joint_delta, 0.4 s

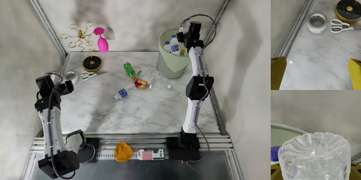R joints -2 129 132 -27 1 -23, 652 -350 304, 91 -7 -41, 8 -93 35, 61. L joints 23 52 55 -42 3 3, 273 403 251, 74 23 -63, 30 -96 0, 81. Camera -166 -6 965, 50 -1 -87, -1 -100 1

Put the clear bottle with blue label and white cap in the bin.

R500504500499500500513 L500500500500500500501
